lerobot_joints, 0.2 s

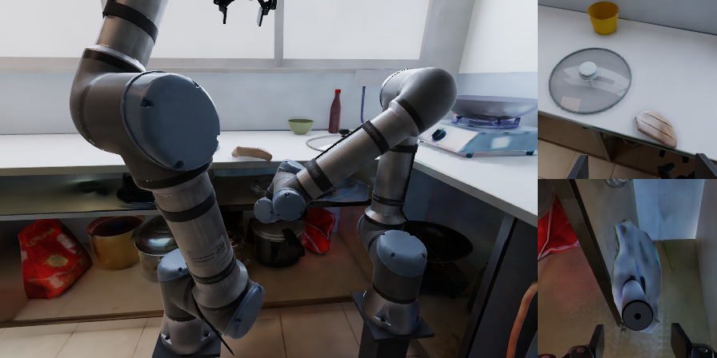R joints -8 -88 -130 -119 35 71, 376 -131 504, 74 -63 -23, 17 -15 97, 60. L joints -128 -74 -45 -124 121 -47, 218 116 1063, 62 18 -77, 28 -96 0, 88. Camera -554 122 935, 93 -9 -35, -10 -100 0
{"right_j1.pos": -7.7, "right_j2.pos": -88.1, "right_j3.pos": -130.0, "right_j4.pos": -118.6, "right_j5.pos": 35.0, "right_j6.pos": 70.6, "right_grip.pos": 68, "left_j1.pos": -127.6, "left_j2.pos": -74.3, "left_j3.pos": -45.3, "left_j4.pos": -124.3, "left_j5.pos": 121.4, "left_j6.pos": -46.6, "left_grip.pos": 100}

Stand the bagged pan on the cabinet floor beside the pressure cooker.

{"right_j1.pos": -7.7, "right_j2.pos": -88.1, "right_j3.pos": -130.0, "right_j4.pos": -118.6, "right_j5.pos": 35.0, "right_j6.pos": 70.6, "right_grip.pos": 68, "left_j1.pos": -128.8, "left_j2.pos": -75.2, "left_j3.pos": -43.6, "left_j4.pos": -125.7, "left_j5.pos": 121.9, "left_j6.pos": -47.8, "left_grip.pos": 100}
